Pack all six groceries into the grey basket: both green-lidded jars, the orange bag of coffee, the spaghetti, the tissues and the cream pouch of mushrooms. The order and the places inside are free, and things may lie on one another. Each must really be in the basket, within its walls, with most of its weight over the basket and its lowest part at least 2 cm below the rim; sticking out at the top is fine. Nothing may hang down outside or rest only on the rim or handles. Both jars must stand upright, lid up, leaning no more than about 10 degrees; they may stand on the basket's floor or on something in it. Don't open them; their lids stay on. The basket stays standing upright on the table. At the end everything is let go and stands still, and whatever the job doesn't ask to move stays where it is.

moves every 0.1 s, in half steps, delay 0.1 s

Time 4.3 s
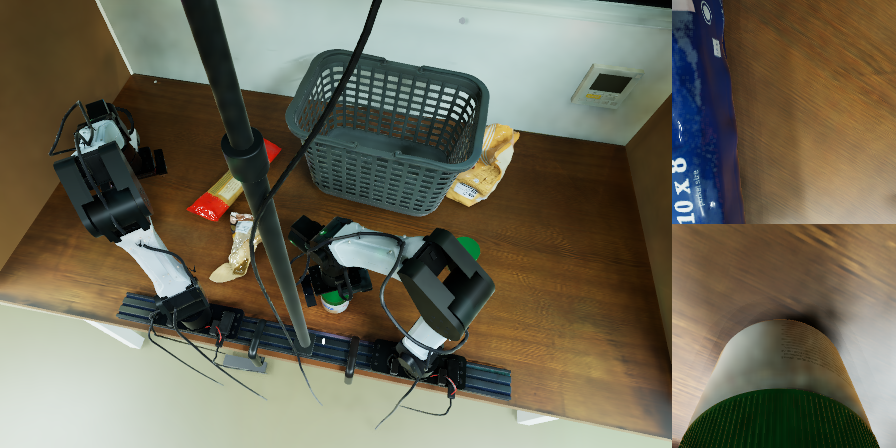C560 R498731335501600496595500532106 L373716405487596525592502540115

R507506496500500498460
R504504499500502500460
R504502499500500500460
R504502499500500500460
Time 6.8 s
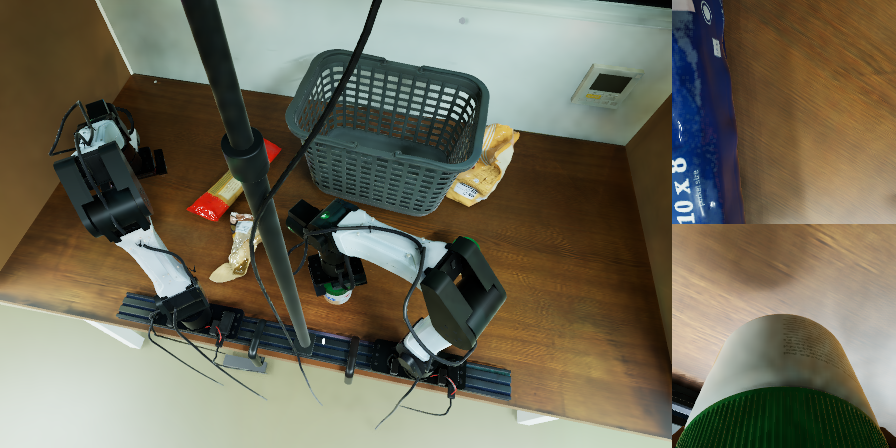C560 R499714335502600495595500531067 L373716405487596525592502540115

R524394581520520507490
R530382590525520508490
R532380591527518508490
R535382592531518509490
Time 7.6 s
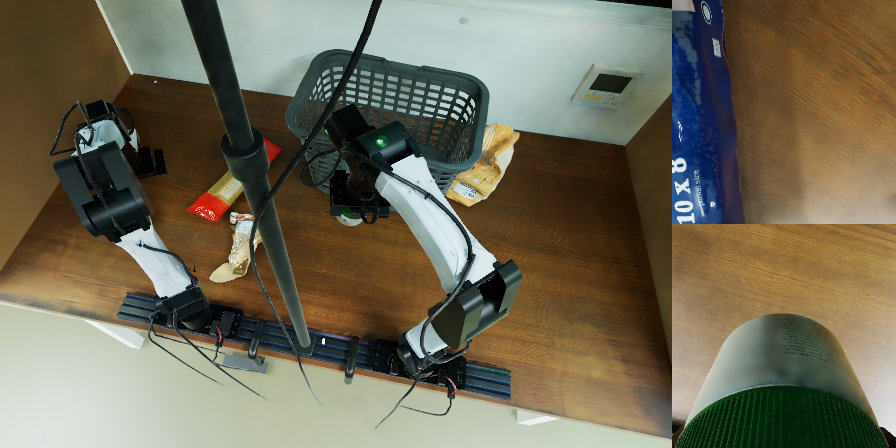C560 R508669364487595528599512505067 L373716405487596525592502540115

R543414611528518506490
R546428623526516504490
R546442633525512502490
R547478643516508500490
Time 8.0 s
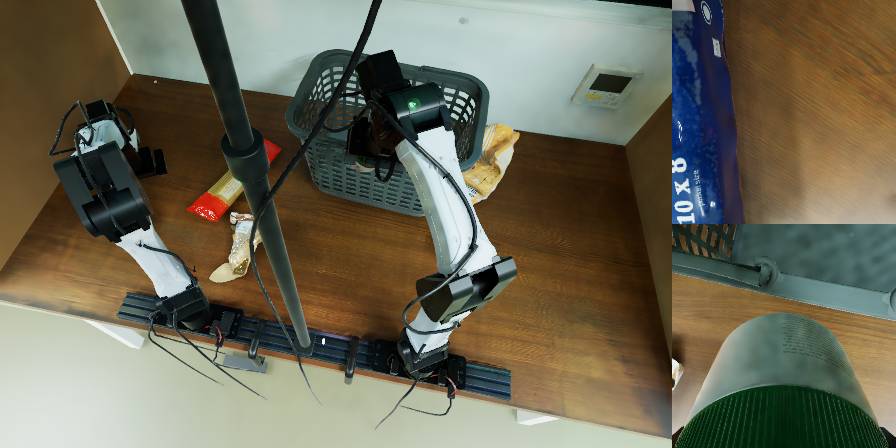C560 R515653380486588546598517497067 L373716405487596525592502540115

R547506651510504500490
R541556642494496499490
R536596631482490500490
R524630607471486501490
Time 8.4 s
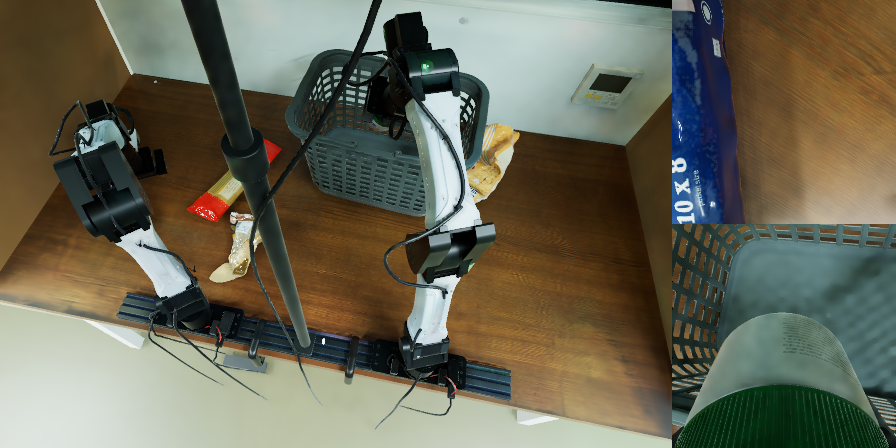C560 R524655405489586550598518492067 L373716405487596525592502540115

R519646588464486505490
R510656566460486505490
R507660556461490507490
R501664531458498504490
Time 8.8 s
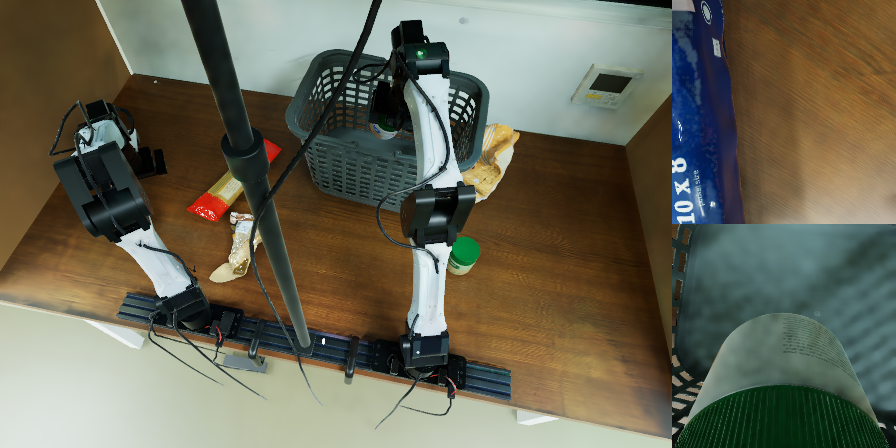C560 R527678417486594531598517492067 L373716405487596525592502540115

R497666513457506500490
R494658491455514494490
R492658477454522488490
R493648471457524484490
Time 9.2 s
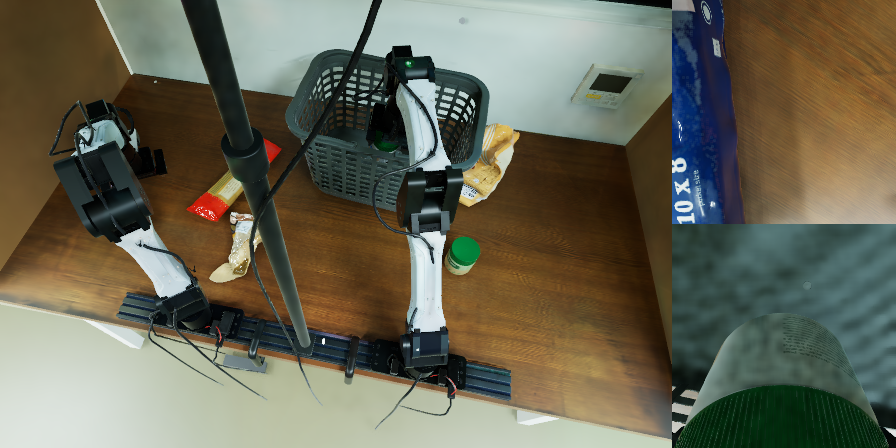C560 R528700417489599511598513483067 L373716405487596525592502540115

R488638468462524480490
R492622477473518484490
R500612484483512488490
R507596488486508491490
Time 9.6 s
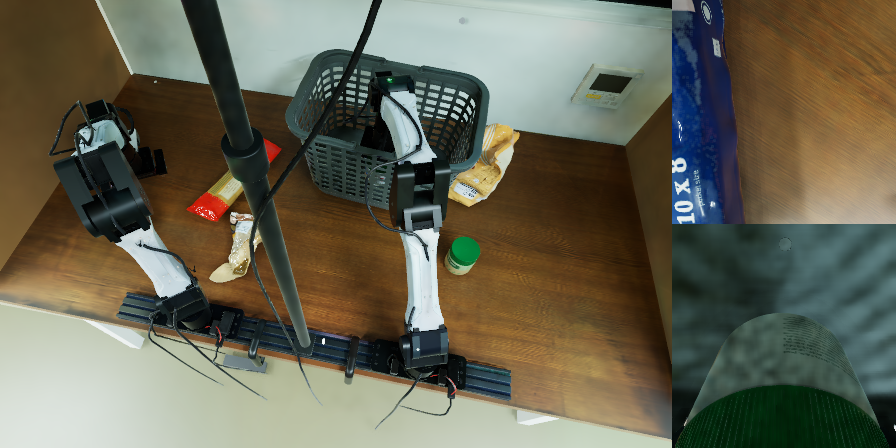C560 R525716414495600500596505474067 L373716405487596525592502540115

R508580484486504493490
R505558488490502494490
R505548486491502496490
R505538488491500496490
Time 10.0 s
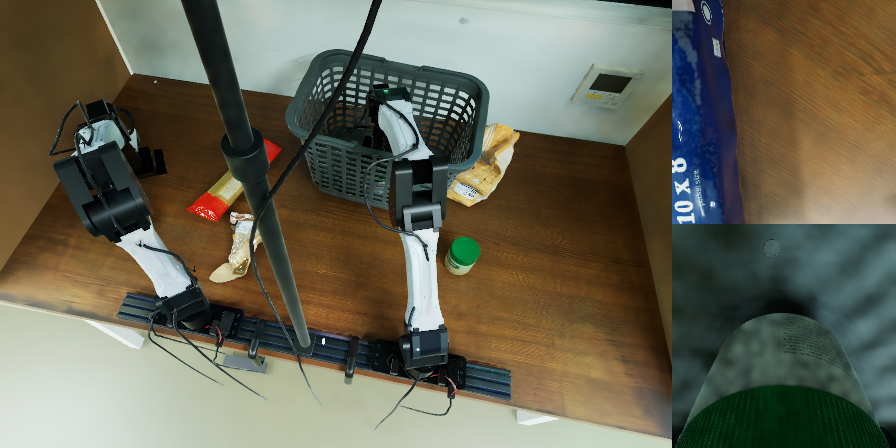C560 R526722413497600498596503473067 L373716405487596525592502540115

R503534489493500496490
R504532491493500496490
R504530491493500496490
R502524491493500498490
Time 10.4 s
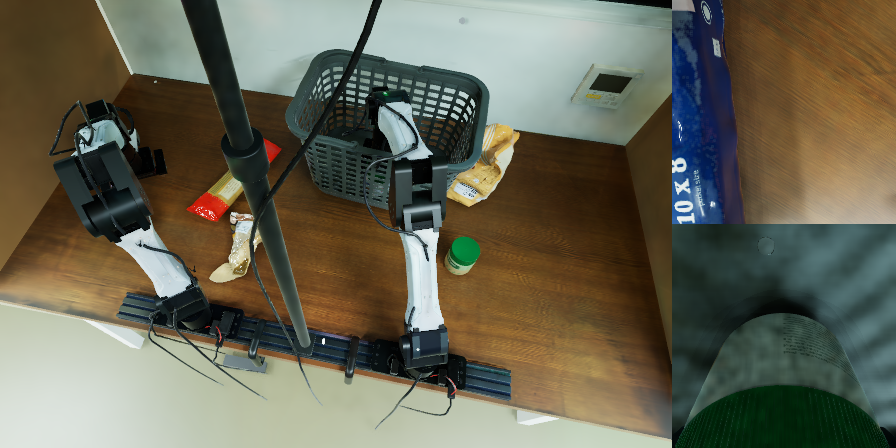C560 R526723413498600498596502473067 L373716405487596525592502540115

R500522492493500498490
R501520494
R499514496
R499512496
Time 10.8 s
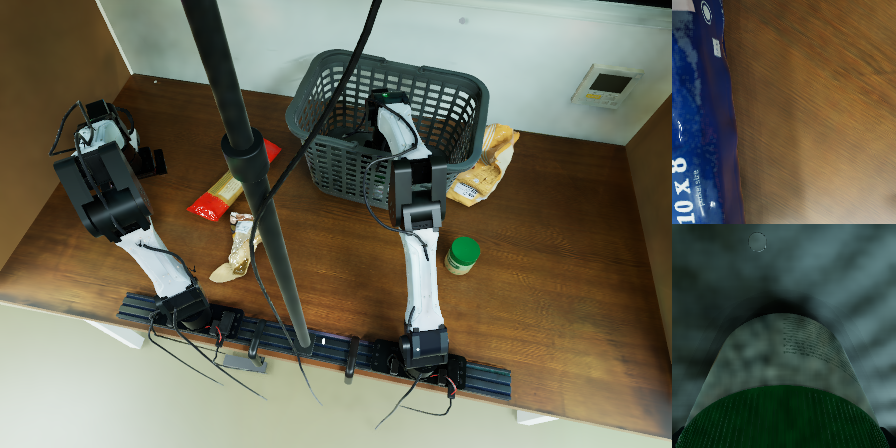C560 R526724412499600496596500472067 L373716405487596525592502540115

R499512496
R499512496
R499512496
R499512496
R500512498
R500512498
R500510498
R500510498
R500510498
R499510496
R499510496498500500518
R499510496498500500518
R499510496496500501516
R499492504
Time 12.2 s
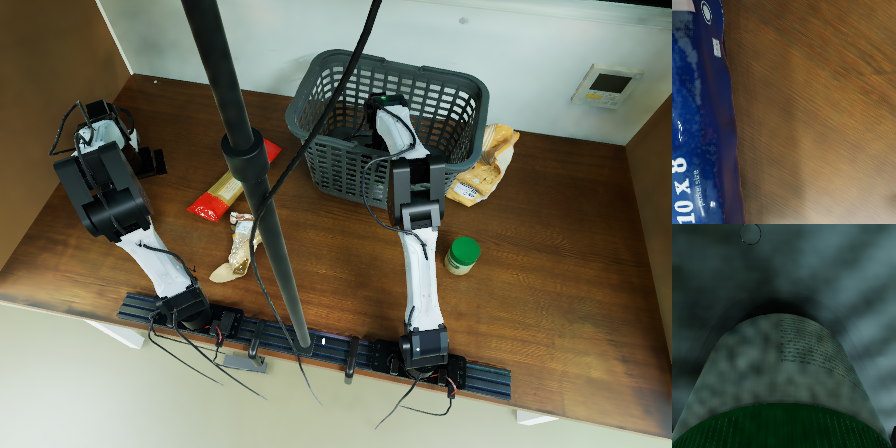C560 R526729411499600492596498473084 L373716405487596525592502540115

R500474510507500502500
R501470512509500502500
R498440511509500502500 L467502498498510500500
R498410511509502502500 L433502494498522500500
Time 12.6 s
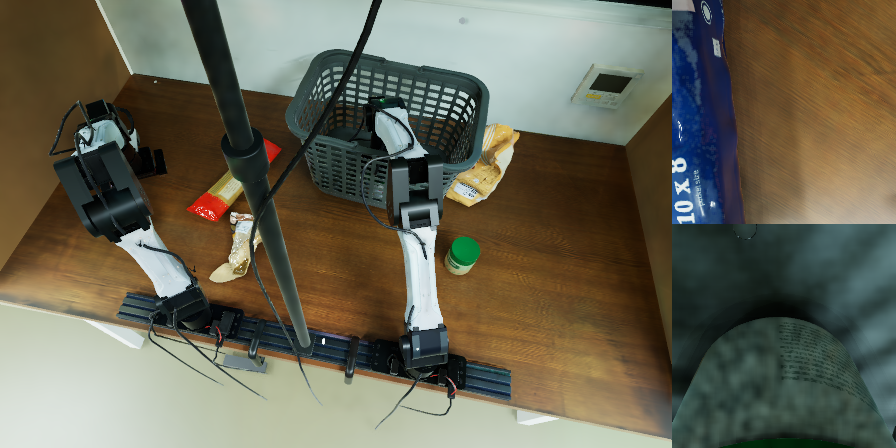C560 R526728410500600491596498473085 L372716404487596524592502539115

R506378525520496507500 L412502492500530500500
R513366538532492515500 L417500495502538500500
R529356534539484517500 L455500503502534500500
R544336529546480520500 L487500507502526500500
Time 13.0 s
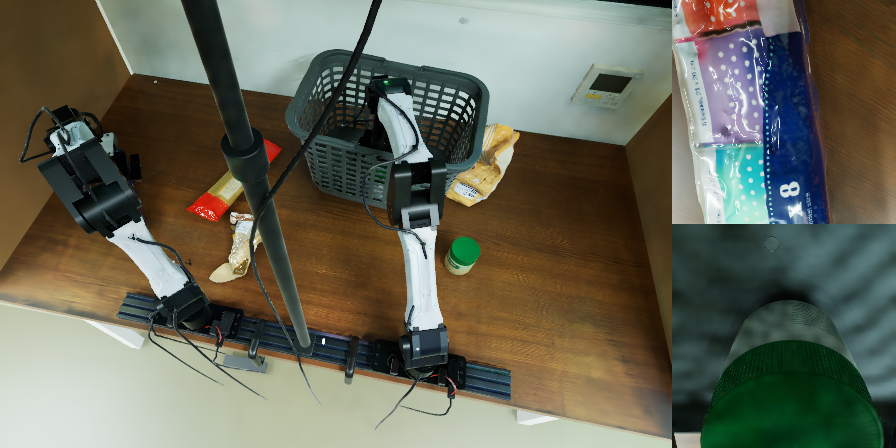C560 R526713414497600499597503475085 L357716402489596524595503532115

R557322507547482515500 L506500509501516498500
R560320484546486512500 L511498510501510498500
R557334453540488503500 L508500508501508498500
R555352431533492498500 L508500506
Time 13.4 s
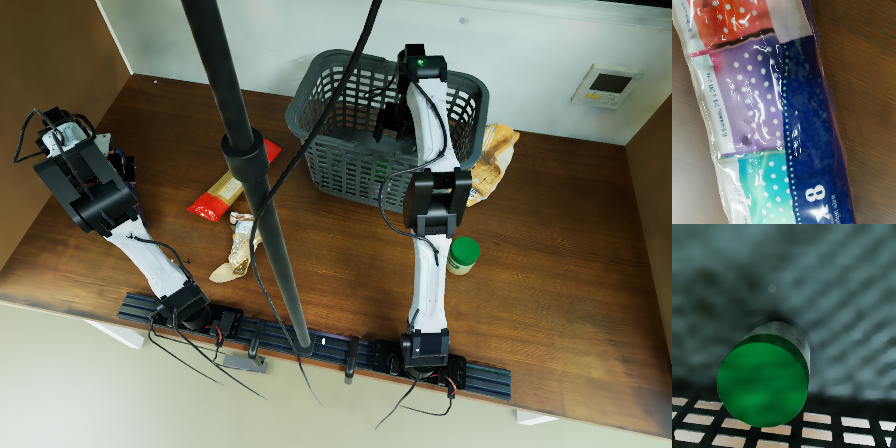C560 R536685414490597523597514482085 L355716402491596525597503525115

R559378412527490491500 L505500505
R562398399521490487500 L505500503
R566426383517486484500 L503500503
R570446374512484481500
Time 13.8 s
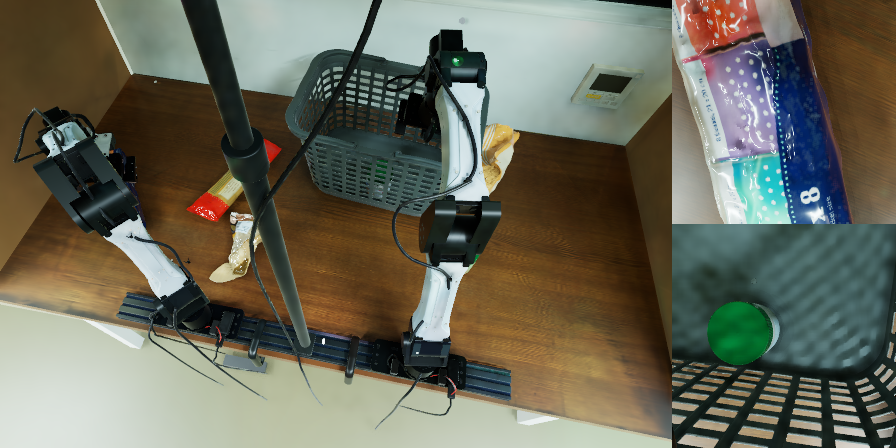C560 R544669401493594534598513486085 L356716403492596526597502523115

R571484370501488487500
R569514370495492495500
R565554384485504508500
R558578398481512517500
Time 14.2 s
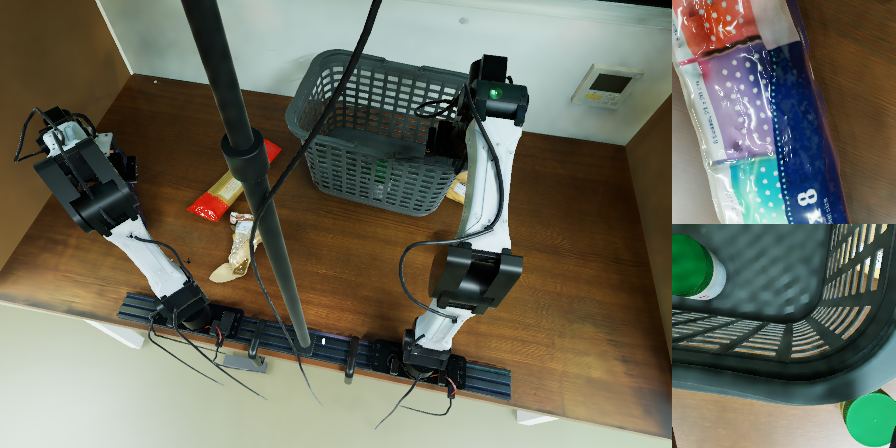C560 R558668376498595531599507485085 L356716403492596526597502523115

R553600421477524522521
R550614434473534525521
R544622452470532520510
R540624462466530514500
